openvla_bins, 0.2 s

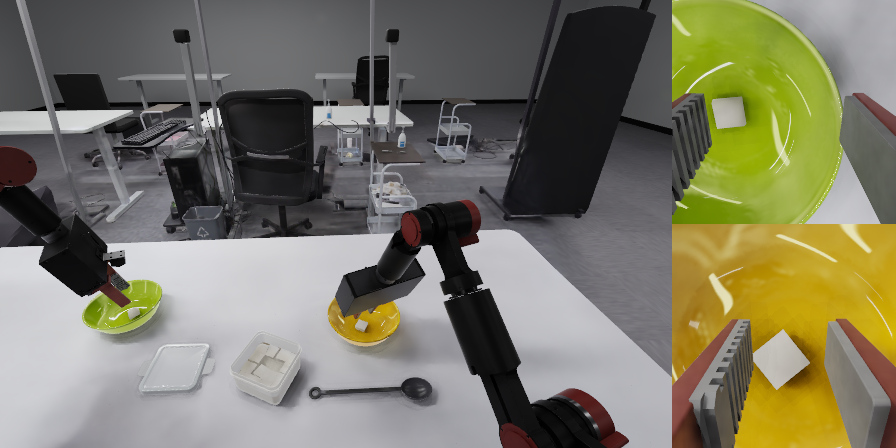R 57 178 663, -18 59 79, 91 -21 36, 27. L -433 137 646, 28 74 61, 52 42 -74, 47. Base. Camera 541, 0 -86 -50

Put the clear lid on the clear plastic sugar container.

117 115 96 127 107 116 132 128 128 128 128 128 128 176 128 128 128
